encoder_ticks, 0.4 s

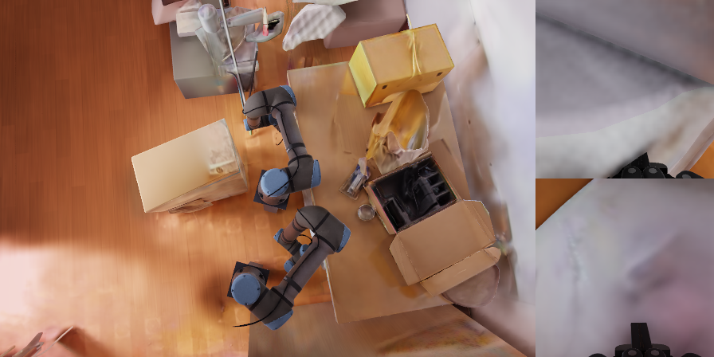R joints -26 -189 -104 -110 -82 71, 326 63 291, 43 62 -66, -1 73 68, 1. L joints 30 -194 -69 -72 57 143, 90 620 290, 85 -40 -33, -28 -89 36, 0. Camera 36 -20 2498, -5 17 -98, 97 26 0
1756,-98,864,801,1119,2853,1,2388,-162,1261,1234,2702,3679,0

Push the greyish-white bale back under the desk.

1761,-85,810,760,1012,2854,42,2454,-143,1244,1235,2822,3680,42
